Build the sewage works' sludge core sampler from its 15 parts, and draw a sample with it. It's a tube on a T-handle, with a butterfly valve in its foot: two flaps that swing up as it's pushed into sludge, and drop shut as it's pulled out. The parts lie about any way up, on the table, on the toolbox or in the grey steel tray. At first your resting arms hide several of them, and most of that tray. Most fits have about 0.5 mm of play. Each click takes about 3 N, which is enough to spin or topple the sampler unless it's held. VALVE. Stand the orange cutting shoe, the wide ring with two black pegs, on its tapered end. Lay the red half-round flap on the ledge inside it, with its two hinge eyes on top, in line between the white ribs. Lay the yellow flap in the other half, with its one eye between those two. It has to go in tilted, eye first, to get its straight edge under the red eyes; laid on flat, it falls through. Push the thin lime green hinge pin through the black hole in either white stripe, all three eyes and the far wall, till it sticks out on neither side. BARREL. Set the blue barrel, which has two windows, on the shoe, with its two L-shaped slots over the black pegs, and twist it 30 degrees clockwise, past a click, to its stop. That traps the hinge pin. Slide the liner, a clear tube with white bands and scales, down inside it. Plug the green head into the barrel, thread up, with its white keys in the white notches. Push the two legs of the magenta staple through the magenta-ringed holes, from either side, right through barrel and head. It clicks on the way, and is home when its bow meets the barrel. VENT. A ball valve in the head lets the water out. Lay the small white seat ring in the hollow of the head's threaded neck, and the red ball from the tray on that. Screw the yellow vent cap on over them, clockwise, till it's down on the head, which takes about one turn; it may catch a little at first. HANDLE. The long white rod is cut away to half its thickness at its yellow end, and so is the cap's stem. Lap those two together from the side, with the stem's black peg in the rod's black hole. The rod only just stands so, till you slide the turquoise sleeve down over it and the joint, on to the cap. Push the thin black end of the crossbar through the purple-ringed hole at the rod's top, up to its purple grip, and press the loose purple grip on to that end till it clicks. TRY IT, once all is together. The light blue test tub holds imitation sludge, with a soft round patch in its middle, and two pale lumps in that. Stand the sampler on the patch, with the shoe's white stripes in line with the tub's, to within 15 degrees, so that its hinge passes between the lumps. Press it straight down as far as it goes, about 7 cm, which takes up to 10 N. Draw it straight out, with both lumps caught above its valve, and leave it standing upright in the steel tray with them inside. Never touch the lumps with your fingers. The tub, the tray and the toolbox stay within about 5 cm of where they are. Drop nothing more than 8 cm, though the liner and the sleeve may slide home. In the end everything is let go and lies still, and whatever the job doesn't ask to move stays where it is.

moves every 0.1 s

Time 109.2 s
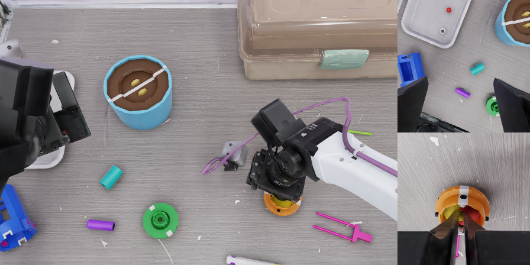C564 R532707311475597503527504596008 L431653325471574561591501542091

R500501508511502498500
R500501508511502498500
R500502505510501498500
R500502502509501498500
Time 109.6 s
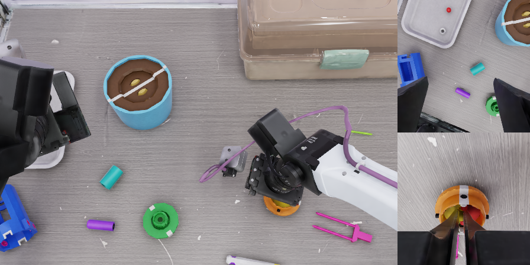C564 R532707311477597512527495596008 L431653325471574561591501542091

R500502502506501499500
R500502503504501499500
R501502503
R501502503
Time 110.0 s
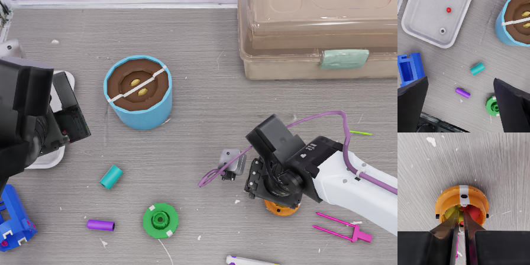C564 R532707311478596515527491596008 L431653325471574561591501542091

R500502503
R500502503
R500502503
R500502503
R500502502
R500502503
R500502503
R500502503
R500502502
R500502502
R500502502
R500502502
R500502502
R500502498495500502500
R500502494489500503500
R501501494485501504500
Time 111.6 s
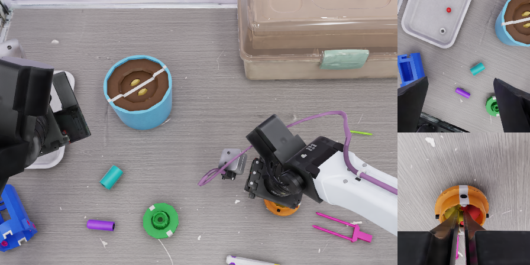C564 R532707311478596514528492596008 L431653325471574561591501542091

R500501493482501505500
R500500493481501505500
R500499492481500505500
R500499491481500505500
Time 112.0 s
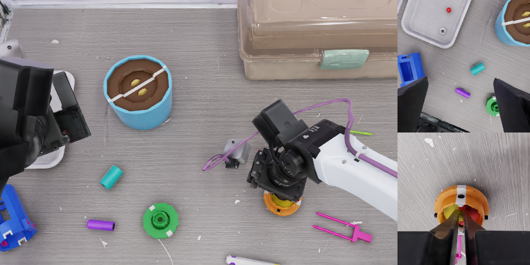C564 R533707311474597503532506594008 L431653325471574561591501542091

R499498491481499506500
R499498491481500506500
R499497491481500506500
R499497491481500506500
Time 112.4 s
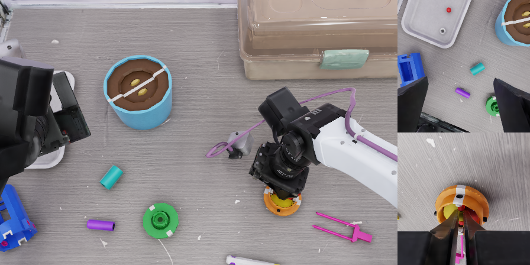C564 R533707312470595492534519592008 L431653325471574561591501542091

R499497491481500506500
R499497491481500507500
R499496491481501507500
R499498495483501506500
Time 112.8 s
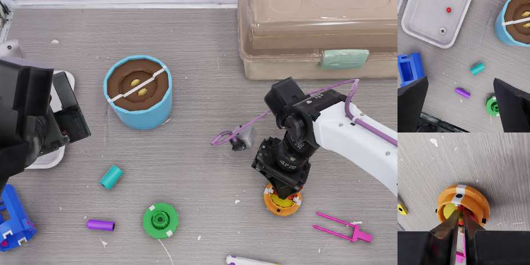C564 R533707312465592481536532588008 L431653325471574561591501542091

R499499498485501505500
R499499498488500504500
R499499498492500504500
R499500498495499503500
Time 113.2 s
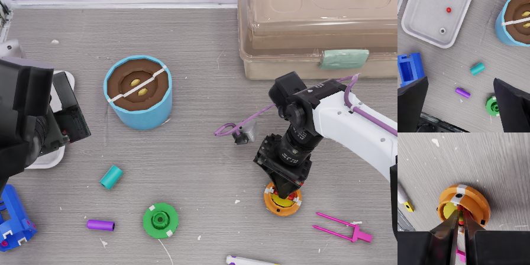C564 R533707312462589474537540584008 L431653325471574561591501542091

R500500499496498503500
R500500499496498503500
R499500498496498502500
R499500498497499502500
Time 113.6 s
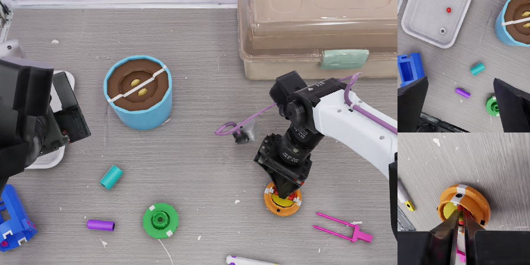C564 R533707312461588472536542583008 L431653325471574561591501542091

hold
hold
hold
hold
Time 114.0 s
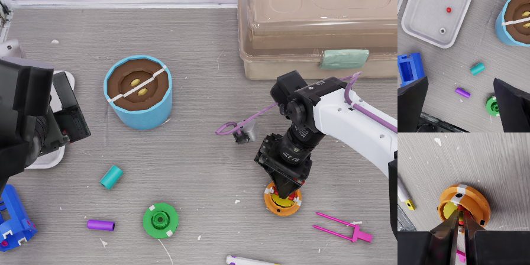C564 R533706312461588472535543583008 L431653325471574561591501542091

hold
R500501502503501498500
R500503505508501497500
R500503505511502496500
R501502504513502494500
R501502504515501493500
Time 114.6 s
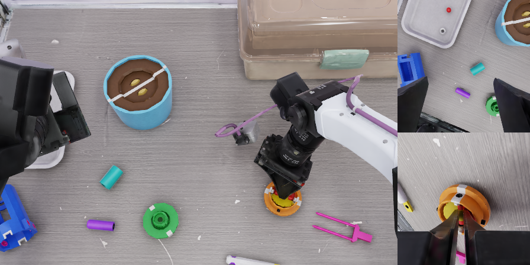C564 R533707312462589476536538585008 L431653325471574561591501542091

R501502504515501493500
R501502505515502493500
R501502505515502493500
R501502505515503493500
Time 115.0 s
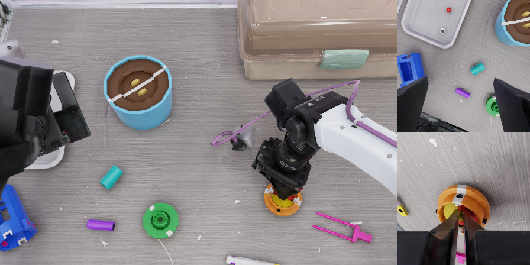C564 R533707312466593485537528589008 L431653325471574561591501542091

R502501505515503494500
R502501505515503494500
R502501506515503494500
R502501506515503494500
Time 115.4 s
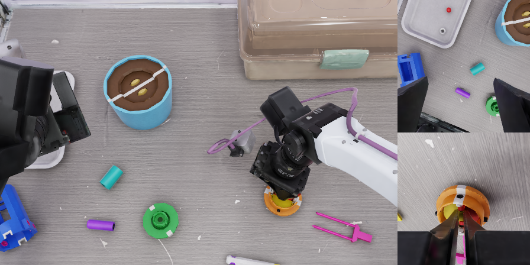C564 R533707311470595494538517591008 L431653325471574561591501542091

R502500506516503494500
R502500506516503494500
R502500506516503494500
R501500503514503495500
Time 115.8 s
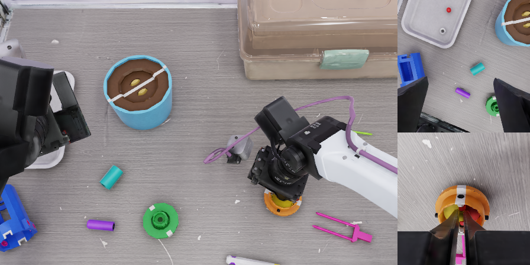C564 R533707311474596504537506593008 L431653325471574561591501542091

R501501500513502495500
R501501500510502497500
R502501500507503498500
R502501501504503499500
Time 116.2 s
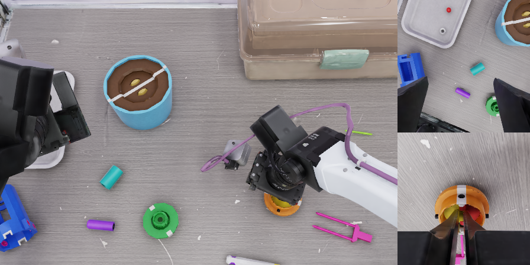C564 R533707311477597510536499593008 L431653325471574561591501542091

R502501501504504499500
R502501500503503499500
R502501500503503499500
R501501500503503499500
R501501500503503499500
R501501500503503499500
R501501500503503499500
R501501500503503499500
R501501500503503499500
R501501500503503499500
R501501500503503499500
R502501500503503499500
R501501500503503499505
R501501500503503499505
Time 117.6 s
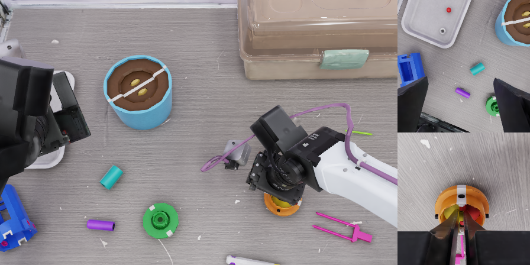C564 R533707311477597510536499593010 L431653325471574561591501542091

R501501500503503499500
R500499502503503500500
R500499502503503500500
R500499501502502501500
